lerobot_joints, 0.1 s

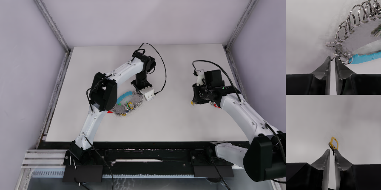R joints 8 70 46 -34 -6 -2, 273 -252 116, 51 18 -84, 23 -97 -7, 3. L joints -37 142 126 -85 7 111, 370 47 47, -22 -1 -98, -53 84 11, 4. Camera -115 -1 853, 49 3 -87, 0 -100 -3
{"right_j1.pos": 8.1, "right_j2.pos": 69.6, "right_j3.pos": 45.7, "right_j4.pos": -34.2, "right_j5.pos": -6.0, "right_j6.pos": -2.0, "right_grip.pos": 4, "left_j1.pos": -36.8, "left_j2.pos": 141.9, "left_j3.pos": 125.9, "left_j4.pos": -84.8, "left_j5.pos": 7.5, "left_j6.pos": 111.4, "left_grip.pos": 5}

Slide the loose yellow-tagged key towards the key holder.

{"right_j1.pos": 9.4, "right_j2.pos": 66.8, "right_j3.pos": 44.3, "right_j4.pos": -29.3, "right_j5.pos": -2.8, "right_j6.pos": -0.8, "right_grip.pos": 0, "left_j1.pos": -37.0, "left_j2.pos": 142.4, "left_j3.pos": 124.2, "left_j4.pos": -82.0, "left_j5.pos": 7.3, "left_j6.pos": 112.6, "left_grip.pos": 0}
